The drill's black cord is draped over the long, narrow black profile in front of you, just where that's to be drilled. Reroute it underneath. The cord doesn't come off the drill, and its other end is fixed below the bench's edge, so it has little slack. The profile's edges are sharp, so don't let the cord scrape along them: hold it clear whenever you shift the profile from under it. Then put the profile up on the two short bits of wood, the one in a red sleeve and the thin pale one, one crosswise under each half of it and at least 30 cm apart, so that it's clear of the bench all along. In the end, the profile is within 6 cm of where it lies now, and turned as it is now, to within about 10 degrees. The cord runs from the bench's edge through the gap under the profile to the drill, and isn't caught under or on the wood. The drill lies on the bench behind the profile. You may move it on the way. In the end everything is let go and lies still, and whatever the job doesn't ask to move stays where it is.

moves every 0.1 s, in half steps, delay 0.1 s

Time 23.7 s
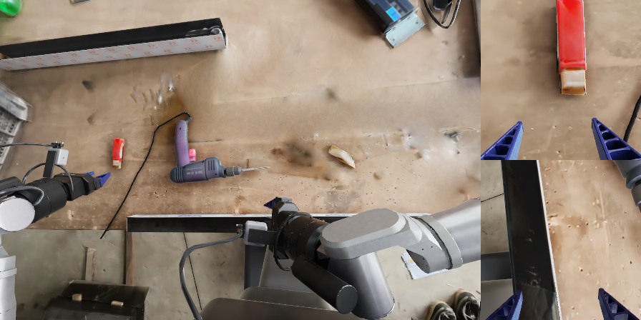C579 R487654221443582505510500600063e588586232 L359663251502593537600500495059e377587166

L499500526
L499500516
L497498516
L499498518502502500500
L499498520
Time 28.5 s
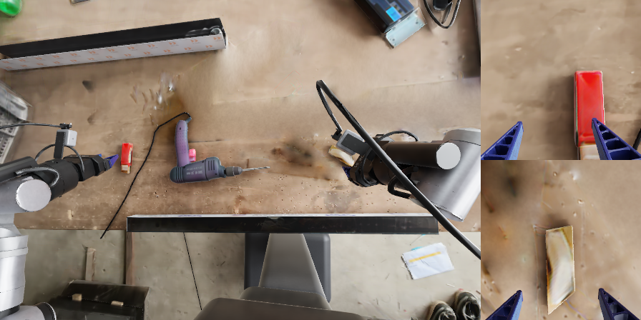C579 R545667260471594518554501584063e611580212 L364665265501591542600500496059e377589174

R498514504494500490494 L522510495
R494518506494500490500 L528514493498498500500
R496516508494500490500 L528514493
R498512504494500492500 L522510495
R496512504496500492500 L514518495500500500494
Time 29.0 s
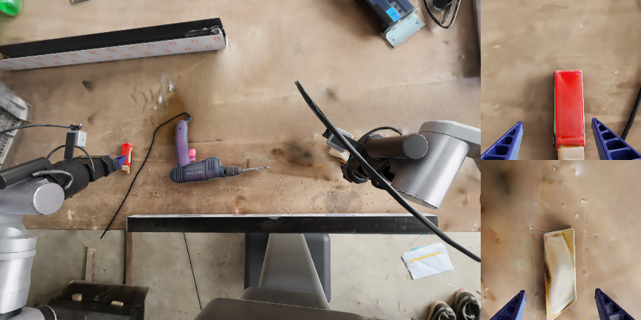C579 R544670261479597513554500584057e606582218 L370667264501591542600500497059e377589173

R498516504494500490500 L508528496500500500494
R496516506494500490500 L508530496
R496514506494500492500 L506524500
R498512504494500492500 L504522498
R500506504498500496460 L502514498500498498460
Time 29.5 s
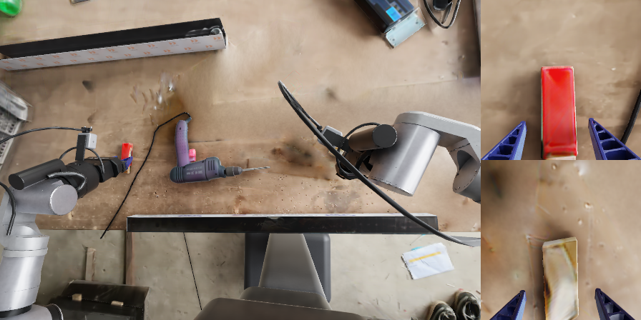C579 R542674261487599508554500584057e601585223 L372673264501591542600501497054e377592173

R500500502500500498460 L500504500500498498460
R502500502500500500460 L500500502500500500460
R500500502500500500475 L500500500500500500471
R500500502500500500476 L500500500500500500471
R500500502500500500476 L500498500500500500471
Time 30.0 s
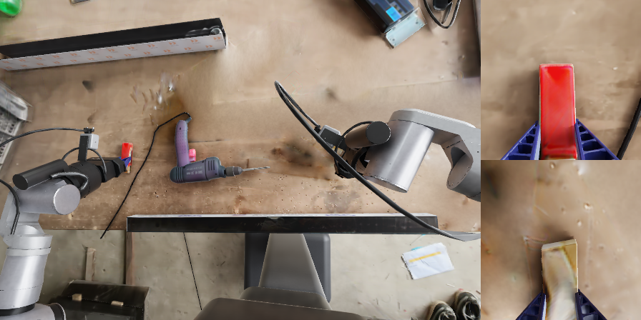C579 R543675262488599507553500584025e599585224 L372674264501591542600500498029e377593173

R496490496 L496488494
R492480490 L493480488
R491472488 L491476486
R490472490 L491476486
R490472490 L491474486
R491474488 L491474486
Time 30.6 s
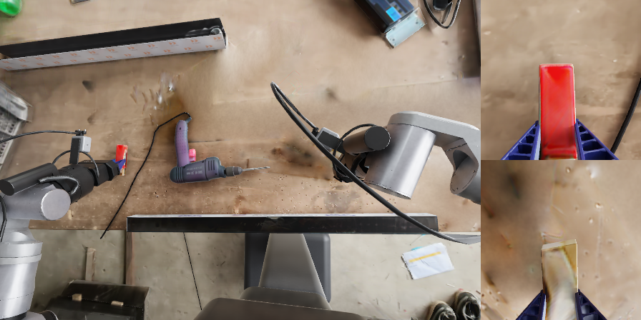C579 R541670259488599507554501584025e599583224 L370669261501590543600500498029e377590170

R490476490 L491478488
R494486494 L494488494
R498494500 L498496496
hold
hold
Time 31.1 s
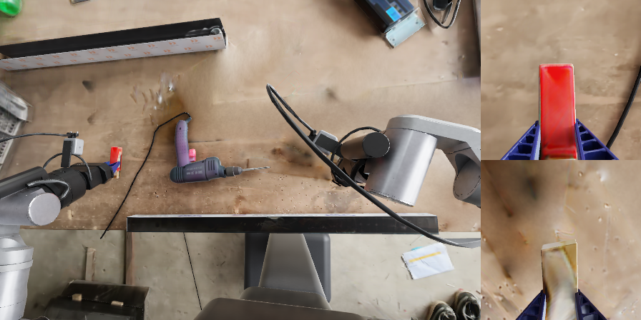C579 R539667257488599507553500585025e599581224 L369666259501590543600500498029e377588168

hold
R496498494500508500490 L494502490
R491500488500516500490 L487502481
R487502485502518500490 L483504475
R489502485502514500490 L485502477
R491504484500514500490 L483502477500496500490
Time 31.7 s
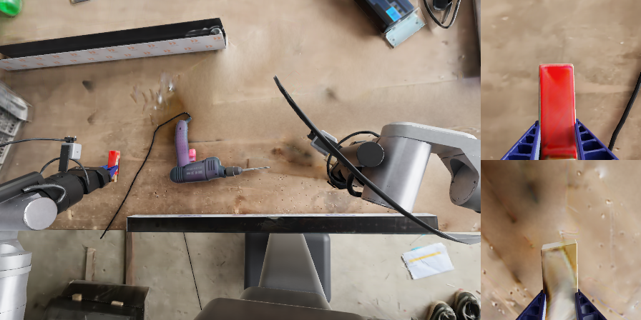C579 R537666255489599509563500578025e599582225 L366666256501591542600500497029e377588165

R489504483498518498490 L483504477
R487504481498518498490 L483504475
R489502485500514500490 L485502479
R491502486502514500490 L485502479
R489504483500516500490 L483504477500496500490
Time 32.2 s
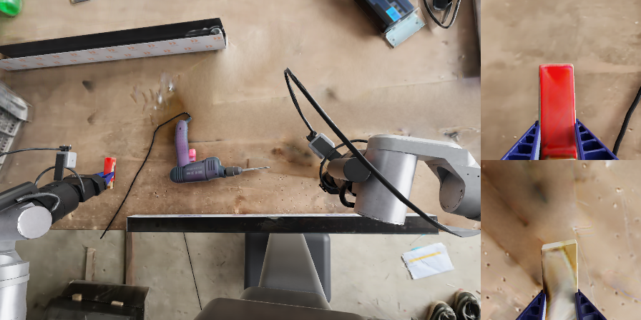C579 R534667251491599510574500567025e597583226 L363666251500590543600500498029e378589161

R487504479500516500490 L481504473
R491504484500516500490 L483502477
R491504484500514500490 L483502479
R489504483500516500490 L481504477
R487504479498518500490 L481504473
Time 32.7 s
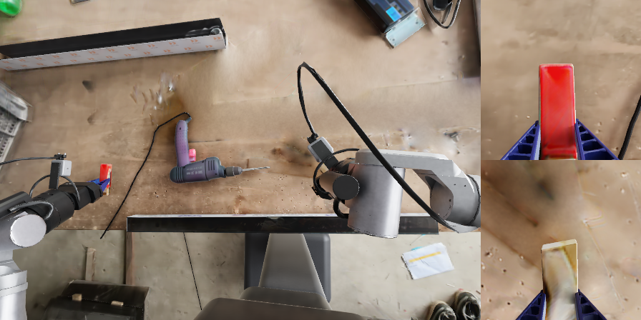C579 R532667248492599512584500554025e596584227 L358667245500590543600501499029e379590157

R491504484498516500490 L485502477500496498490
R491504486500514500490 L485502479
R489506483500516500490 L481502477
R487506479500518500490 L479504475
R491504482500514498490 L483504477
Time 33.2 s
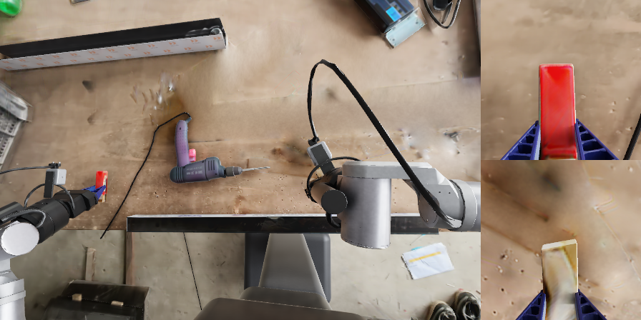C579 R529668244494599513592500540025e593585228 L354668240500590543600500500029e380591153

R489504481498514498490 L485504477498496500490
R489504483500518500490 L483502475
R487502485500518500490 L481502475
R491502486500514500490 L483502477
R489504483500516500490 L485504479
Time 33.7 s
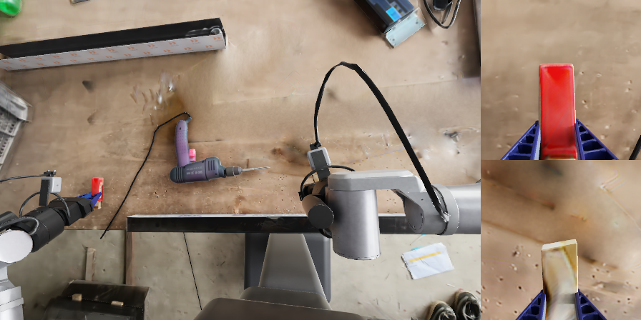C579 R526668240497599514597500525025e590588230 L350668234499591542600500502029e381591150

R489504481500520500490 L483508477500496500490
R487506479500520500490 L481510475
R493504486500512500490 L487506481
R495514488498506500490 L492510492
R494522492500508500490 L496518494
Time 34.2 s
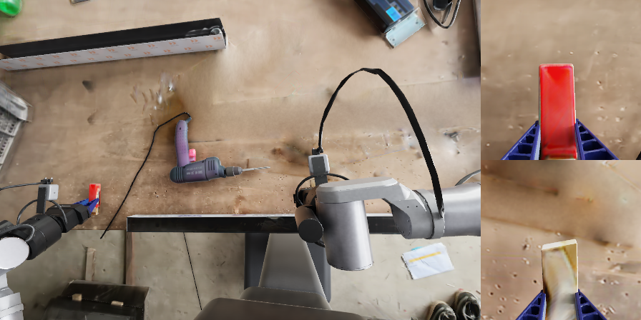C579 R523669236498599514599500510025e587590232 L347670229499591542600500503029e382592148

R494526490500508500490 L496520496
R494522490498508500490 L496518496
R496518492498506500490 L496514498
R498510496500502500526 L498508498500500500521
R500504498500500500526 L498502502502500500521
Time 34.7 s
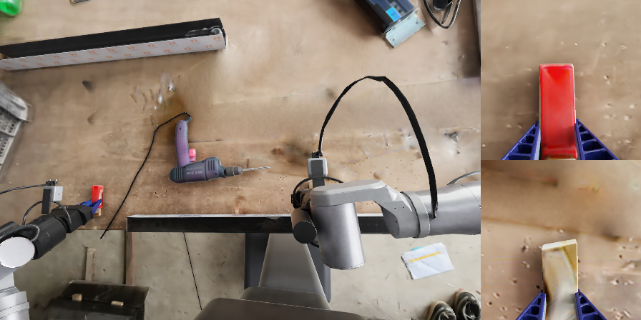C579 R522674234499599514600500504026e585593232 L346674228499591542600500503030e382594148

R498502498500500500521 L498500502502500500518
hold
hold
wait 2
R500488500500500500506 L500488500500498500506
R500476500500500500506 L500476500500498500506
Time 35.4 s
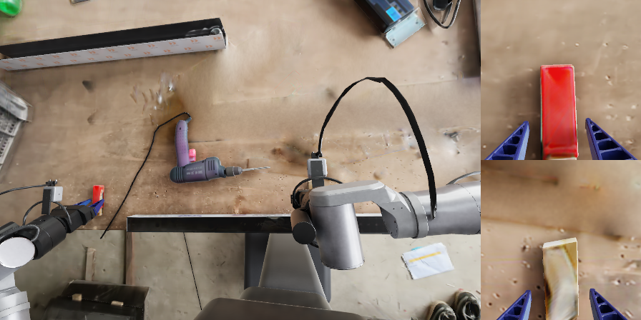C579 R522674234499599514600500504049e585594232 L346674228499591542600500503049e382594148

R500468502 L502472498
R500468502 L500472498
R500468504 L500470498
R498468504 L500470498
R498480504 L500482498
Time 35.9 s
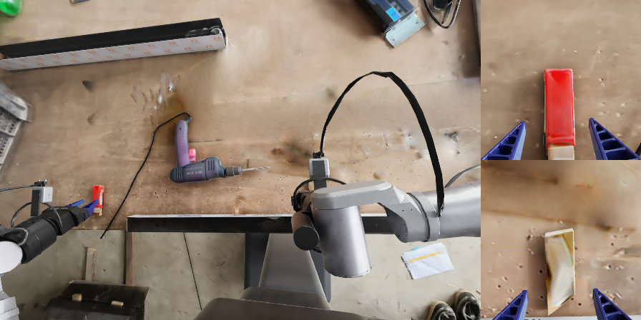C579 R522667234500599514600500504054e585590232 L346666229498590543600500504055e382591147

R500492502 L500496498
hold
hold
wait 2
R490496496502486502500 L506494494498502500500
R480492489506472506500 L510486492496502500500
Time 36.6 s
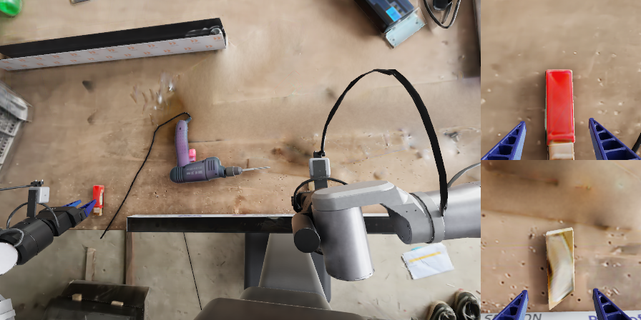C579 R522665234499599514600500506054e585589232 L346665228498590543600500504055e382590146

R482494491504480506500 L506488496
R484494489504478504505 L506488496
R481492487506470506505 L510484494498502500500
R484494489504480504500 L506488496
R486494489504480504500 L506488496
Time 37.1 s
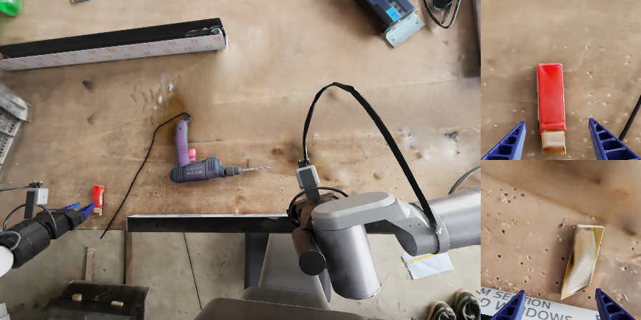C579 R517663231491598517596504528058e585588233 L348661227499591541600500503055e382588145

R481492487506470506500 L508486492498502500500
R486494489504478504500 L506490494
R484494489504480504505 L506488496498502500500
R479492487506470506505 L510484494
R484494489504478504500 L506488496
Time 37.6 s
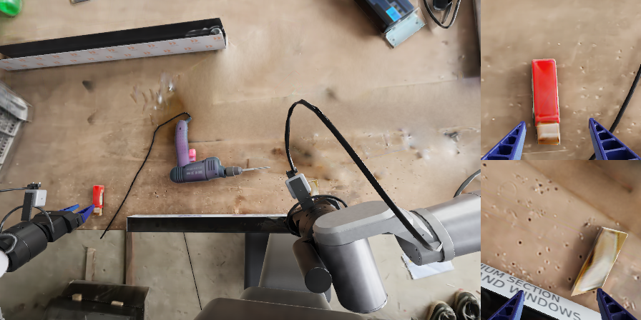C579 R513662228483597518588506548061e586587233 L350658226500592539600500501055e383587144

R486494491504480504500 L506488494498502500500
R481492487506470506500 L510484492
R486494489504480504500 L506488496
R486494489504480504505 L506490496498502500500
R479492487506470506505 L508486492
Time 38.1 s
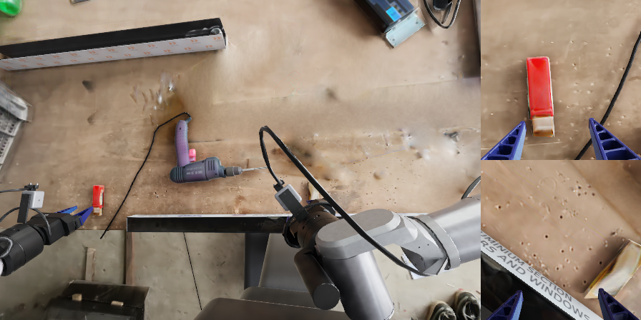C579 R509660225475595517576508565063e586586233 L352655224500593538600500500055e383585143

R484494489504480506500 L506488496
R486494489504480504500 L506488496498500502500
R481492487506470506500 L508486492496502500500
R484494491504480504500 L506488496
R486496491504482504500 L506488496
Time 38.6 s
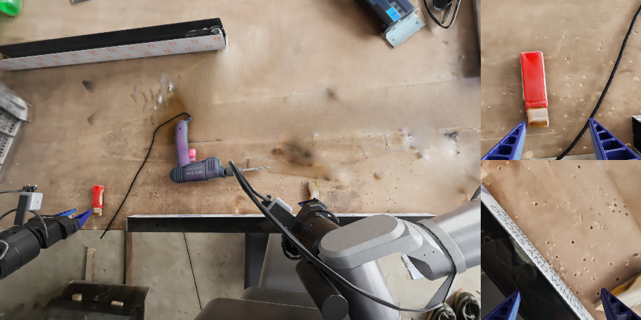C579 R505658222467593515559508581067e587586232 L354652223501593536600500498055e383583142

R481494485506472506505 L508486494498500502500
R487494487504480504505 L506488494
R488494491504482504505 L506490494498502500500
R484494489504476506500 L506488494
R484494489504478504500 L506488496
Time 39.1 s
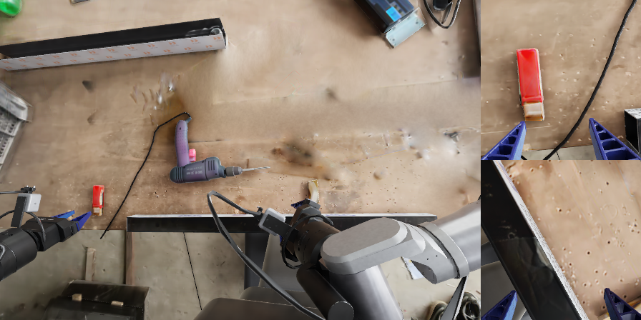C579 R502657220462592512544506590072e587585232 L356650222501594534600500498055e383582142

R486494489504480504500 L506488496498502500500
R485494487504480504500 L506490494
R488496489502482504500 L504490496
R488496489502484504500 L504492496
R490496494502486502505 L504492496498500500500
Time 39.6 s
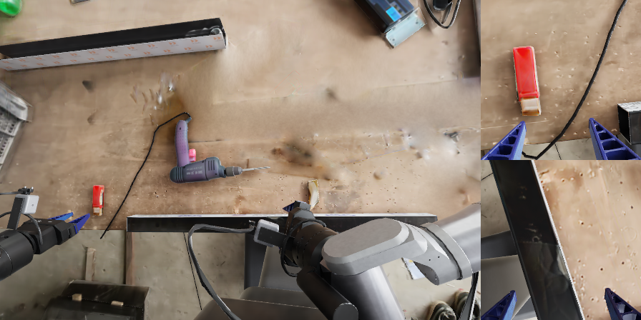C579 R498655217456589507524505597073e587585232 L357647221501594533600500496055e383581141

R490498494502486502505 L504492496
R490496496502488504500 L504492498
R492498494502490502500 L504494496
R494498494502492502500 L504494496
R492498494502490502500 L502496496500502500500
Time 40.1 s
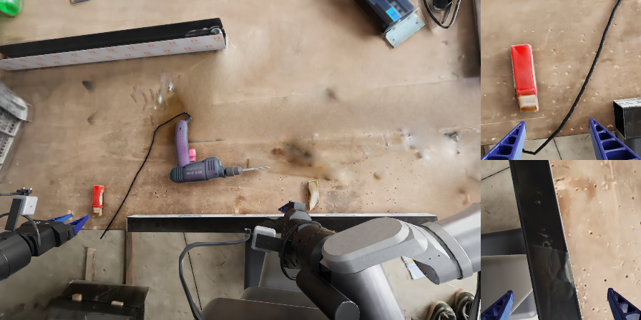C579 R496654216453588504514503599077e587584232 L358645220501595532600500496055e384580141

R494498496502492502500 L502496498
R496498498500494502500 L502496498
R494498496500492502500 L502496498
R494498498502492502500 L502496498
R494498498502494502500 L502496498498500500500
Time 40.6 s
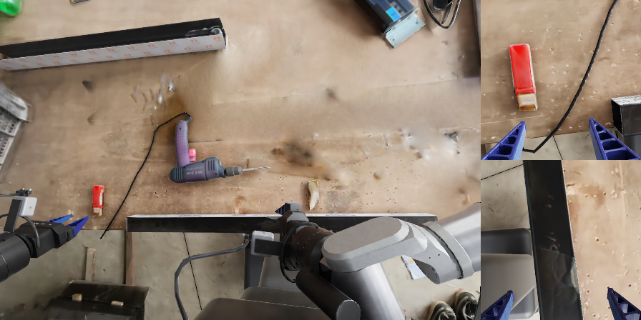C579 R495654215452588501506502600077e587584232 L359644220502595532600500495055e384580141

R494498496502494502500 L502496496
R494498496502492502500 L502494498
R492498496502490502500 L502494498
R494498496500492500500 L502496498
R494498496500492500500 L502496498
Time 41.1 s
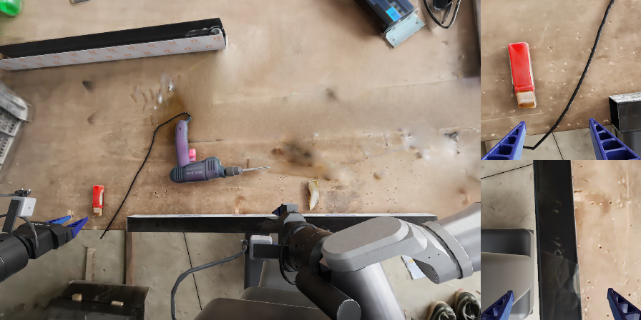C579 R493653214451587499500500600077e587584232 L359643219502595531600500495055e384579141

R494498498502494502500 L502498498
R496500498
hold
hold
hold
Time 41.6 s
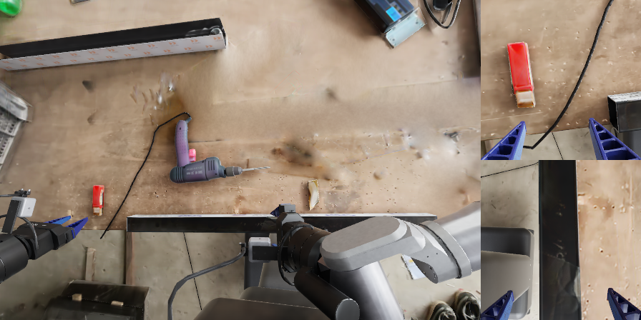C579 R493653214450587499496499600077e586584233 L360643219502595531600500495055e384579140

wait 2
R492528500
R484558499
R488564495
R488564497498500498494
R486564499498500500494
R488560497
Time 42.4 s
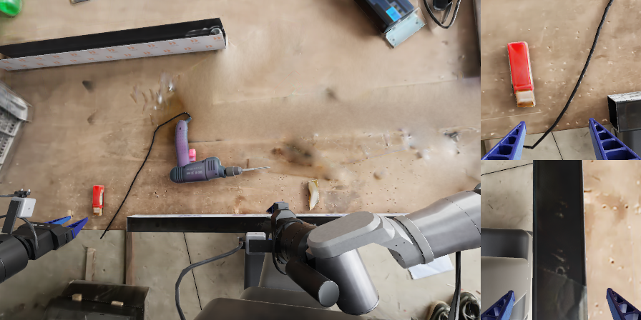C579 R489666213450586499496499600074e583593233 L360643219502595531600500495055e384579140

R494540498
R498516500500500498460
R500504502500500498460
R500500502500500500460
R500500502500500500460
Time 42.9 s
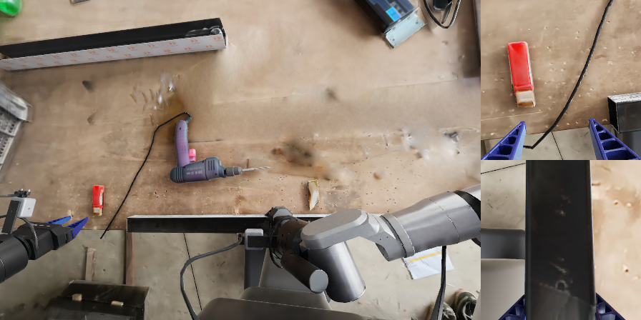C579 R488672213450587498496500600046e581599232 L360643219502595531600500495055e384579140

R500500502500500500460
R500500502500500500460
R500464502
R500428502
R494442506
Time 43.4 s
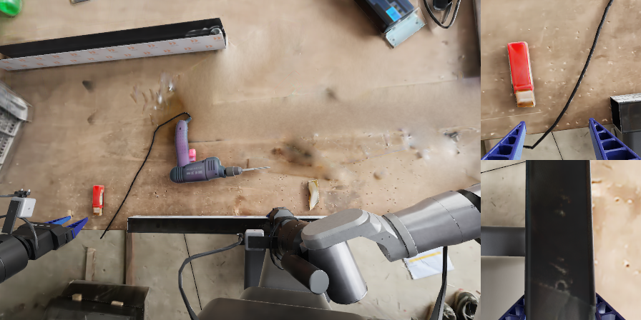C579 R488669212451587497496502600046e582597232 L360643219502595531600500495055e384579140

R494476504
hold
hold
R498496502
R498496502
R498498502
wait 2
R469498511
R443498521
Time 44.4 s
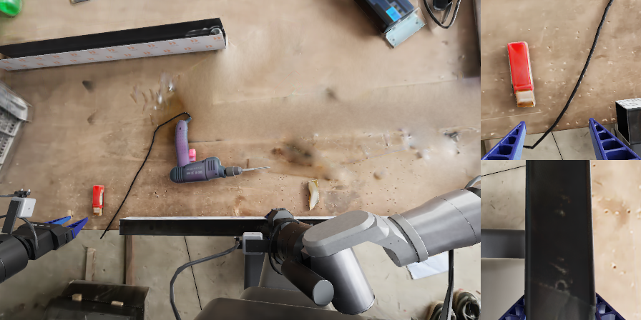C579 R487664213450587498496500600046e580593234 L360643219502595531600500495055e384579140

R433498527
R435500527
R433500527
R435498527
R435498527
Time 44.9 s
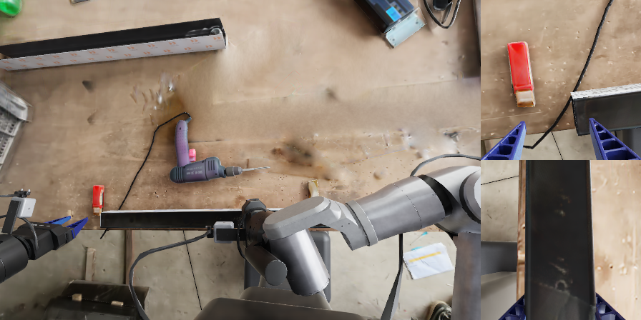C579 R471663219450587498496500600046e565594238 L360643219502595531600500495055e384579140

R431498527
R433498527
R433498527
R431500527
R433498527
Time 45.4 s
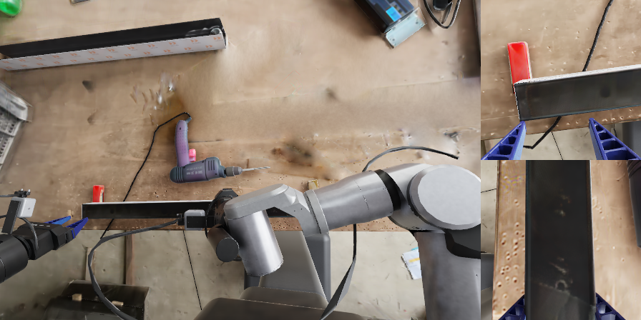C579 R454663225450587498495500600046e550594238 L360643219502595531600500495055e384579140

R439506527500502502490
R441512525
R465522514
R486528505e486498497
R500522502500502500517e496494500
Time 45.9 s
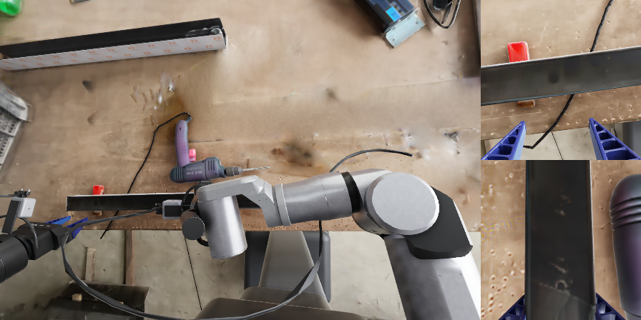C579 R441666230449586498496500600046e538595236 L360643219502595531600500495055e384579140

R502508500500500500517
R500502500500500500515
R504506500
R504506500
R504506500
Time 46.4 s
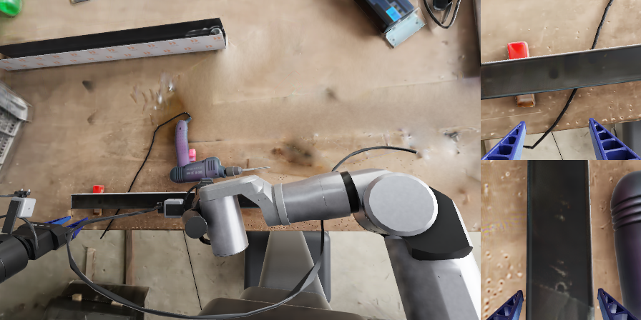C579 R440667230448586498497500600062e538594236 L360643219502595531600500495055e384579140

R504504500
R520468501
R536432502
R546416504502500500506
R552424500500498500506
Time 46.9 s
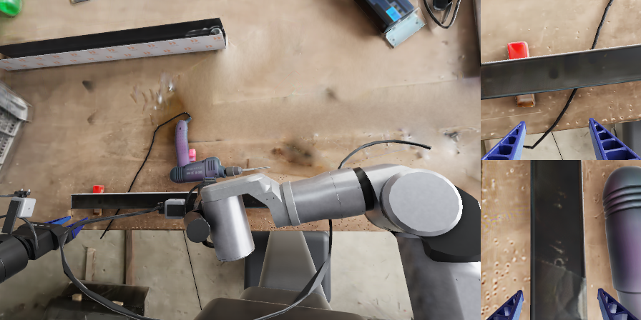C579 R446659230449586498497500600063e543590238 L360643219502595531600500495055e384579140

R562430501500498502510
R566434501502500502508
R540462498502500500505
R510486498
hold
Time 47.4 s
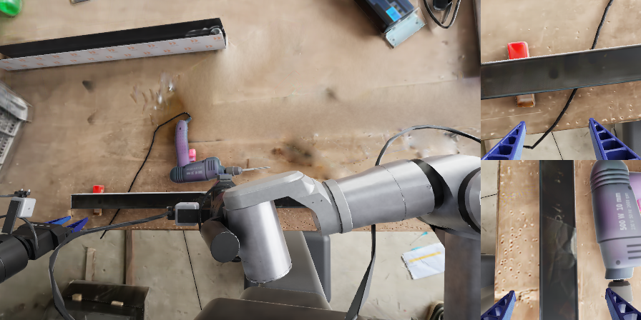C579 R458646231449586499497499600074e555582240 L360643219502595531600500495055e384579140

hold
hold
hold
hold
hold
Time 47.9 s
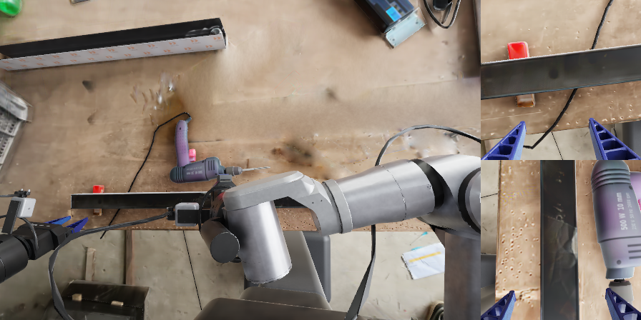C579 R458645231449586499497500600074e555582240 L360643219502595531600500495055e384579140

hold
hold
hold
hold
hold
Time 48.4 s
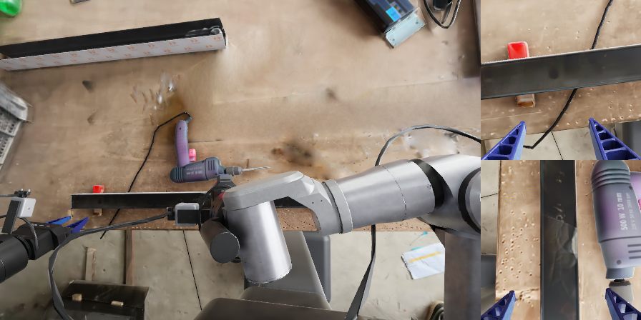C579 R458645231449586499497500600074e555582240 L360643219502595531600500495055e384579140

hold
hold
hold
hold
hold
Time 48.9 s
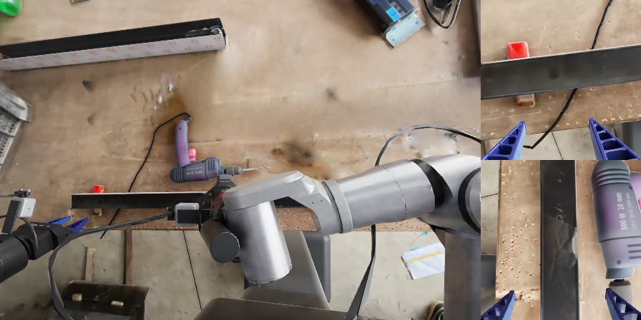C579 R458645231449586499497500600074e555582240 L360643219502595531600500495055e384579140

done
